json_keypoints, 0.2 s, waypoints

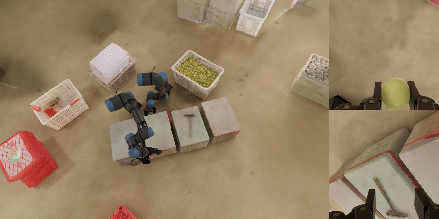R 709 -259 500, 6 60 -80, -78 -46 -41, 43. L 134 -149 50, -16 -34 -93, 90 -43 0, 29. Camera 1175 -363 2165, -41 19 -89, 54 84 -7
{"right": {"points": [701.4, -330.9, 595.5, 733.8, -244.5, 512.7, 684.5, -273.7, 486.8]}, "left": {"points": [153.1, -108.4, 161.0, 156.4, -159.7, 49.8, 112.1, -138.6, 49.6]}}

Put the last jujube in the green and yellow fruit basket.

{"right": {"points": [701.3, -331.1, 595.7, 733.7, -244.7, 512.8, 684.6, -273.7, 487.0]}, "left": {"points": [154.9, -106.4, 162.8, 145.5, -150.9, 51.3, 127.0, -142.4, 51.4]}}
